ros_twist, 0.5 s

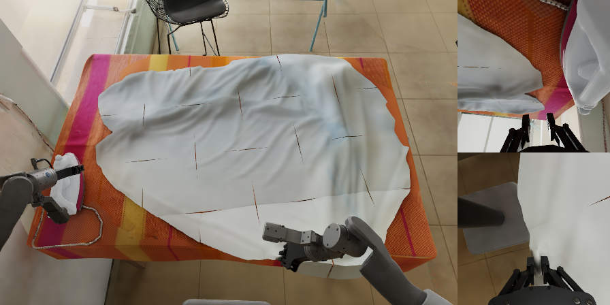R 291 -183 81, 2 43 -90, 97 -22 -8, 10. L 538 452 140, 59 -4 -81, -13 98 -14, 24. Camera 130 -58 1013, 47 3 -88, 2 -100 -3

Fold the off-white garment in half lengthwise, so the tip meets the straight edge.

right_twist: {linear: {x: 0.004, y: 0.001, z: 0.186}, angular: {x: -0.11, y: -0.35, z: 0.05}}
right_gripper: {position: 0.000}
left_twist: {linear: {x: -0.001, y: 0.011, z: 0.070}, angular: {x: 0.22, y: 0.02, z: -0.15}}
left_gripper: {position: 0.026}
